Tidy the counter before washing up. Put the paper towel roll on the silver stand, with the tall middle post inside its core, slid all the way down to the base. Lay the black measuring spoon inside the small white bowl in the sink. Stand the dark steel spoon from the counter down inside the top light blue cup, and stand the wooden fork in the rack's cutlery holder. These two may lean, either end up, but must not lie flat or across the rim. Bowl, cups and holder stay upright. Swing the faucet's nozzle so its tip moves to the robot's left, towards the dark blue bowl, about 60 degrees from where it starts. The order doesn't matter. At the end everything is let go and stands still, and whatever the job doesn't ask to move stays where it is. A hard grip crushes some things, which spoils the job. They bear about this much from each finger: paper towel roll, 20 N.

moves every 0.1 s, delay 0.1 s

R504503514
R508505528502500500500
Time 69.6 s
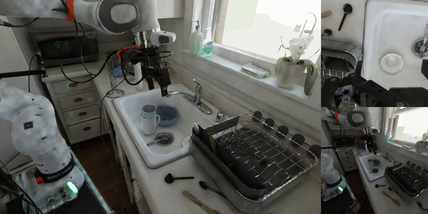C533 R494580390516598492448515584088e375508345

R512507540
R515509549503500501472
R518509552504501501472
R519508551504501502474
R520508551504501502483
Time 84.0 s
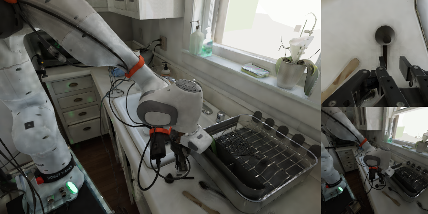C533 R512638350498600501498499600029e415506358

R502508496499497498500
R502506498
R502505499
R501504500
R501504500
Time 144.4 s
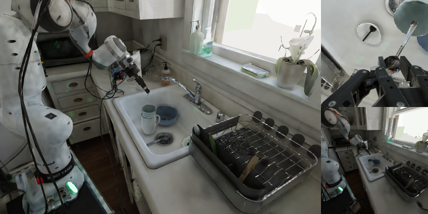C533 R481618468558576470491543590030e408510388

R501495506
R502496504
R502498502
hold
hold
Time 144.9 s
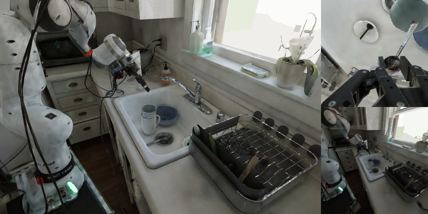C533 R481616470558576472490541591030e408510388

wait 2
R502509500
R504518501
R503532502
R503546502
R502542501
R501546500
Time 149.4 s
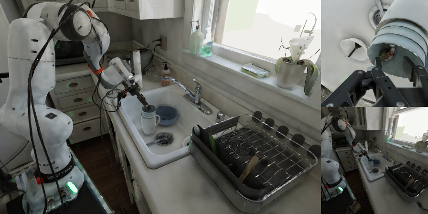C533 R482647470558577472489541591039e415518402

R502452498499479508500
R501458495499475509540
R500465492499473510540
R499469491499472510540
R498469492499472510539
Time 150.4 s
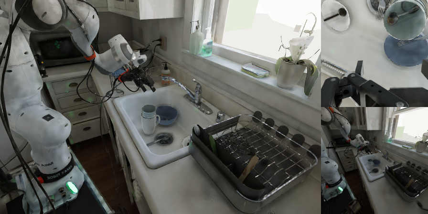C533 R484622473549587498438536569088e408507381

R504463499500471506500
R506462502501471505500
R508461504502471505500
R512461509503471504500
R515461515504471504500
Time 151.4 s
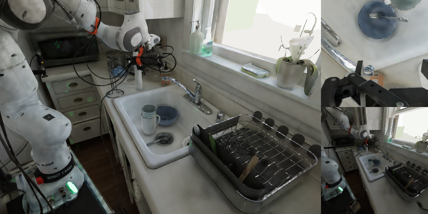C533 R487598484521592532402518512088e406505373

R497525531507483502500
R493526529509482502500
R495520523508485501500
R491521523510486502500
R486522524512485503500
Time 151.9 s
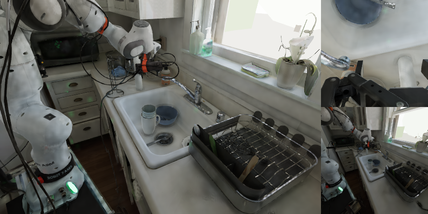C533 R482607494505590544401510492088e410508381

R489518520511488502500
R488520520512489503500
R487522520514489504500
R492518516511491502500
R492518515511491503500
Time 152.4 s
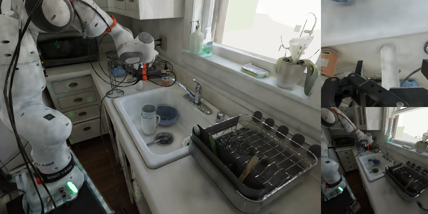C533 R472614503490581557403504478088e412510386

R491516515511492504500
R491514515512492505500
R496511511509494503500
R499510510508495502500
R501507510507496502500
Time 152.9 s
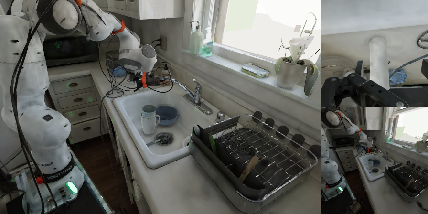C533 R466620508479572566405500470088e414512390

R501507510507496502500
R502507509506497502500
R503507507506497502500
R504507507505497501500
R504507506505497501500
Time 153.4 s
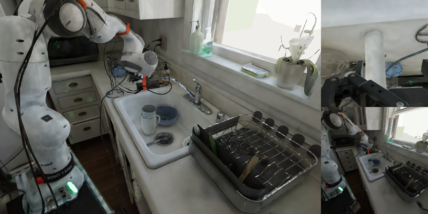C533 R463621512474566571406499466088e417513392

R504507506505498501500
R506506503504498500500
R507505501
R508504499
R508503499
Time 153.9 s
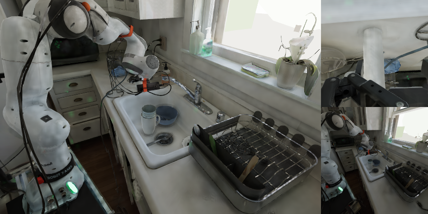C533 R462622514471562573407498464088e418515394

R507503499
R507503498
R505503499
R502502500
hold
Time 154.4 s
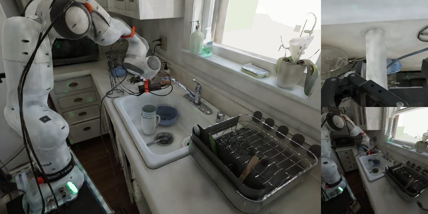C533 R464623513471561573407500464088e419515394

hold
hold
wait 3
R500504513
R500509527
R498514540
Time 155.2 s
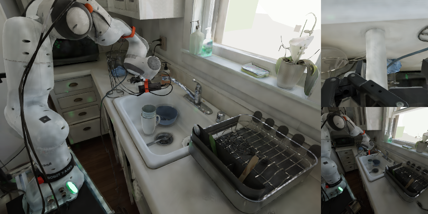C533 R464623514471561574407500463088e420516395

R497519548
R495522548498503500500
R495522543497504500500
R495519537498504500500
R498512526498503499500
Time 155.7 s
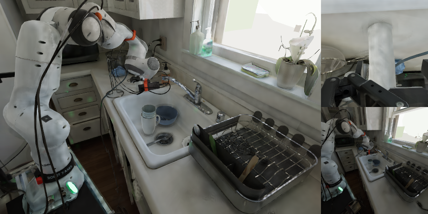C533 R461628528469561573408499462088e423522404

R500509521498503499500
R501507517498504499500
R501506516498504499500
R500507515498504499500
R499507514498503499500
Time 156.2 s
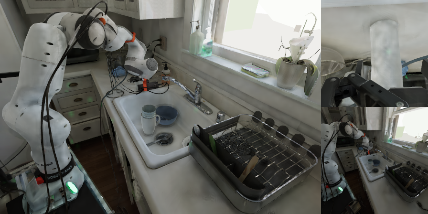C533 R459631535469561573408500462088e424526409

R499507513498503500500
R499506513498503500500
R500506512498504499500
R501505510498504499500
R501504508498503499500
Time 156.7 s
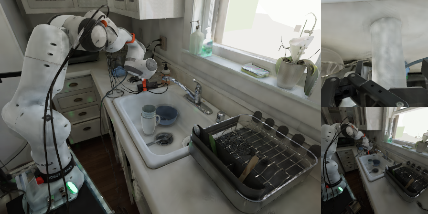C533 R458633538469560573408499462088e424528411

R501503505498503499500
R502502504498503499500
R502502503498503499500
R502502503498503499500
R501502503498503500500
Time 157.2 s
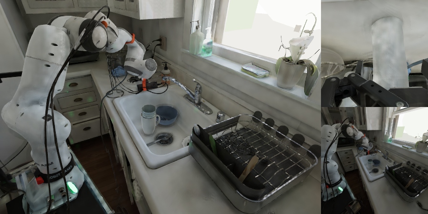C533 R458633539470561574407500463088e424529412

R500502502
hold
hold
R502500499
R502500498
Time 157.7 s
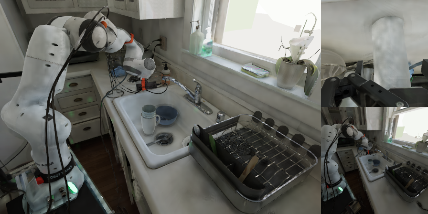C533 R458633540472562573406499465088e424529412

R502500498
R501500498
hold
hold
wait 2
R499500499500499500463
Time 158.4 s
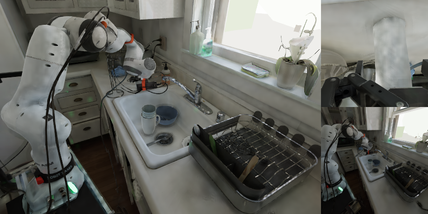C533 R459633540472562573406499465088e424529412

R499500499500499500463
R499500499500499500466
R499499499500499500475
R499499500500499500484
R499499500500500500493
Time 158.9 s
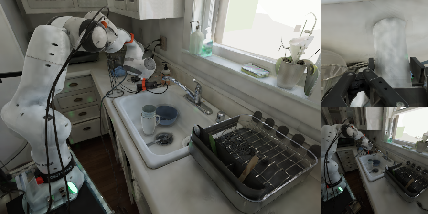C533 R459634540472562573406499465055e424529412

hold
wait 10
R500499499501500500506
R500499499501500500506
R500499500501500500506
hold
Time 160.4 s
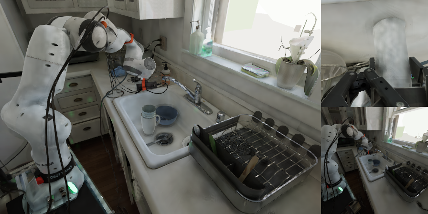C533 R459634540472562573406499465057e424529412

hold
hold
hold
hold
hold
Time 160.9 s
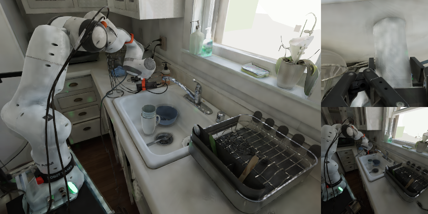C533 R459633540472562573406499465058e424529412

hold
hold
R500500499500499500493
R500500499500500500493
R500500499500500500493
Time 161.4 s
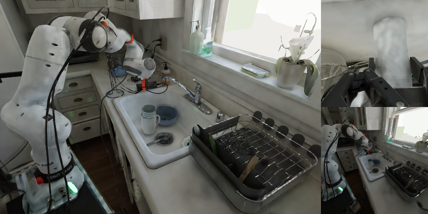C533 R459633540472562574406500465055e424529412

hold
hold
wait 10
R499478500
R499455500500499500500
R497435499500497501500
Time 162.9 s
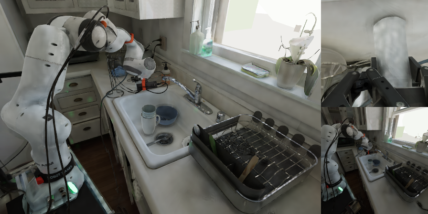C533 R459631540472561574406500465051e423528411

R495424496499496501500
R493423493498496501500
R491427490498496501500
R487431489497496501500
R485434489497497501500
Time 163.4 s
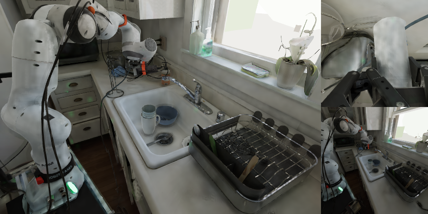C533 R457603541468558575409501459051e419519402

R482436489496497501500
R479436489496498501500
R476437487496498500500
R474438487496499500500
R469441485496499500500
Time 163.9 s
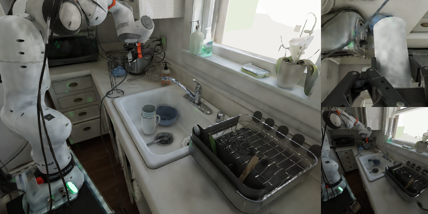C533 R450576537464558573411501455051e412512392

R466443483496499500500
R460449480496500500500
R455453477496500499500
R454466477495501499500
R455478477495501499500
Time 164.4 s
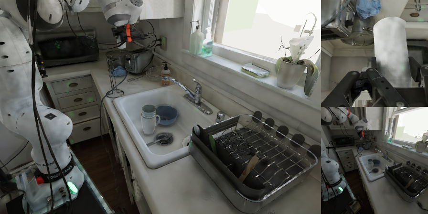C533 R435553532461558572412501452051e405507381

R461488480496502499500
R473495485496502499500
R482505490497503499500
R489512494497504498500
R492515497497504498500
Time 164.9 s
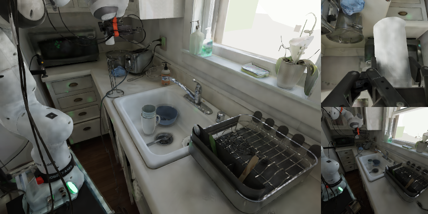C533 R421548525459559569414499450051e399505371

R493515499498504498500
R494511501499504498500
R495508502499504498500
R495506502500504499500
R496504502500504499500
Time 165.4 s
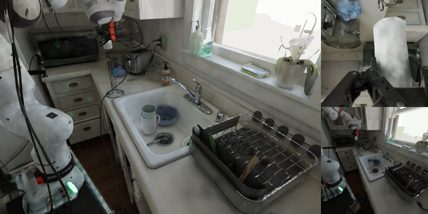C533 R418554522460561568413499450051e398504369

R496504503500504499500
R497502504500504499500
R498500505500504499500
R500498506501504500500
R501497507501503500500
